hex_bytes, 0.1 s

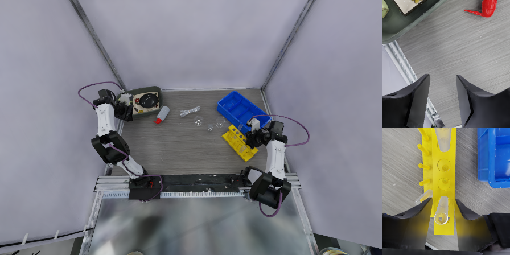R 328 839 381, -37 77 53, 82 0 57, 35. L -418 779 523, 18 87 47, 93 1 -38, 40. Camera 966, -2 87 50, 100 3 0

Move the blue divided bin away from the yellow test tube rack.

8157D26FE8177D387896B80080080080080080089E
